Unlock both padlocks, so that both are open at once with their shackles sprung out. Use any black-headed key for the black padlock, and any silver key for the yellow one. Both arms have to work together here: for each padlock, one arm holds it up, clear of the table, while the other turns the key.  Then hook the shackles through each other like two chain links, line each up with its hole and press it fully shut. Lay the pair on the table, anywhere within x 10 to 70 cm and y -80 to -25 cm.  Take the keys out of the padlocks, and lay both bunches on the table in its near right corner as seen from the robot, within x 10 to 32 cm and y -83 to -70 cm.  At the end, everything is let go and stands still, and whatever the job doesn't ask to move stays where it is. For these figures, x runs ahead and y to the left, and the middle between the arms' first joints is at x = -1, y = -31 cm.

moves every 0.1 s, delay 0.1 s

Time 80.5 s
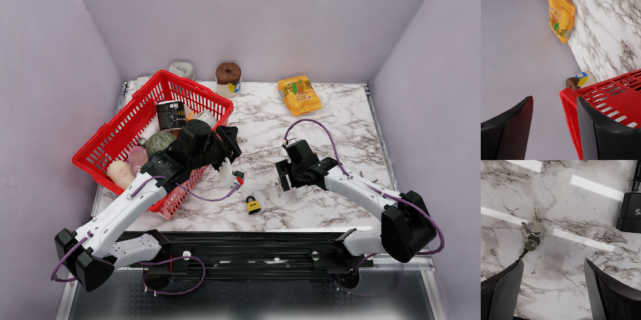C562 R553731353486588545593497536071 L501672360572549550458587474050

R469494480508506502500 L466480525501487500500
R464493474509504503500 L467481525501488500500
R466493476509505504500 L472484522500489500500
R469492477510506505500 L475488520499491500500
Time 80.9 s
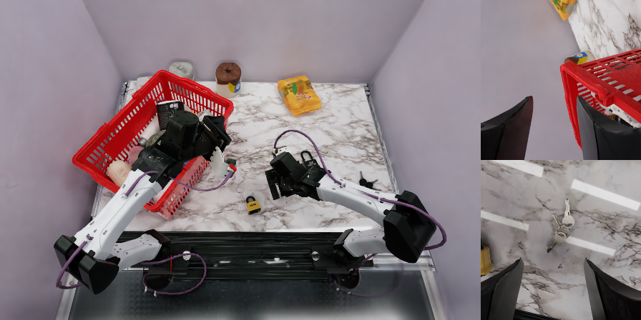C562 R543731345485586549593495536071 L491667367565548559463588470050

R469492477510507505500 L485491513499494501500
R469493476510507505500 L492493508499497501500
R471493478509507505500 L499494503
R480495486508507504500 L500493502
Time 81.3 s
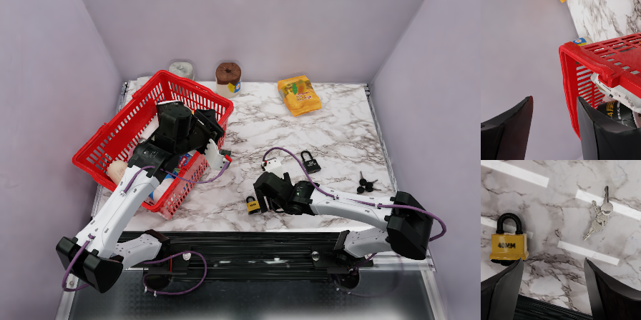C562 R531730333481581556593496537071 L486666371560548563465588467050

R483495491507507503500 L501493502
R484492494507506504500 L501493502
R483492493507505503500 L501494502
R483490493506504503500 L500497501
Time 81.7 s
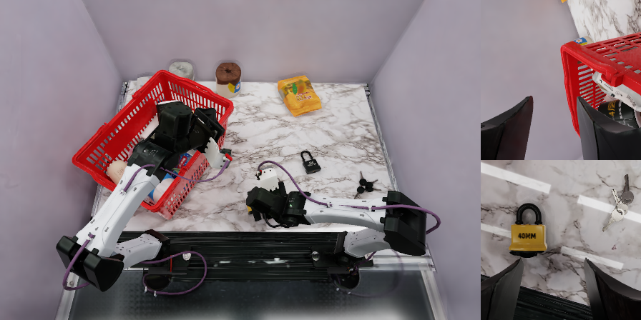C562 R527731328481579559594496535071 L486665371560548564465588467050

R484490496506504503500
R488490498505504503500
R490491499505503502500
R491492498504503502500
